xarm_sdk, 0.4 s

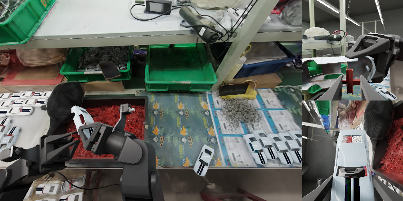R 594 -86 288, 38 90 -20, 14 -27 -95, 51. L 576 -44 280, 40 -85 35, -90 -43 0, 24. Camera 484 -276 634, 52 3 -85, 0 -100 -4
right.set_servo_cartesian([593.9, -85.8, 288.2, -101.9, -13.4, -19.8])
right.set_gripper_position(433)
left.set_servo_cartesian([576.4, -44.0, 280.1, -0.6, -69.2, 116.0])
left.set_gripper_position(202)

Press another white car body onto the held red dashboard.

right.set_servo_cartesian([592.2, -87.2, 290.7, -101.9, -13.8, -20.0])
right.set_gripper_position(320)
left.set_servo_cartesian([576.9, -51.1, 280.6, -0.6, -69.7, 115.4])
left.set_gripper_position(87)
